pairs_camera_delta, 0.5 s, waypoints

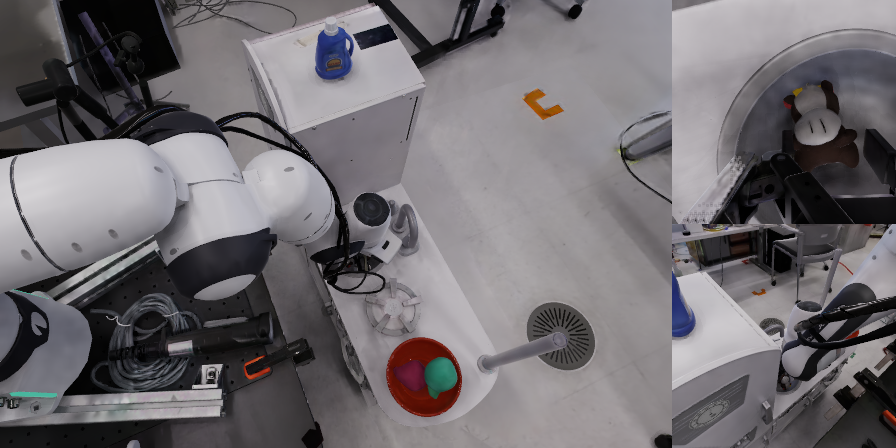R 49 72 1130, -5 30 95, -19 -94 28, 54. Camera 1046, 0 -42 -91

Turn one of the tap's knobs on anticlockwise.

position x=+0 y=-9 z=-18 rotation rx=+2.1 ry=+0.2 rz=+4.0 grip=+8
